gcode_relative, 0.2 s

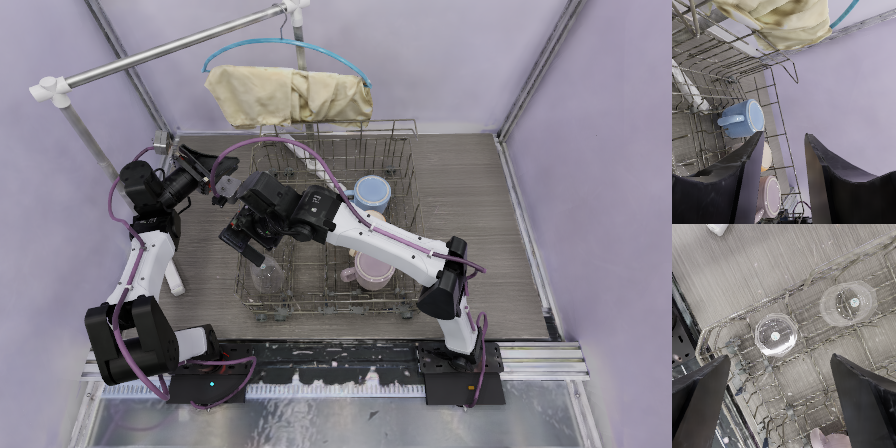R 207 166 273, 30 65 -70, 91 -41 0, 87. L 371 232 320, 79 -61 -1, -23 -32 92, 35. Camera -164 -9 970, 50 0 -87, -1 -100 -1

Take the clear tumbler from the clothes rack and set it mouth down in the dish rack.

M2
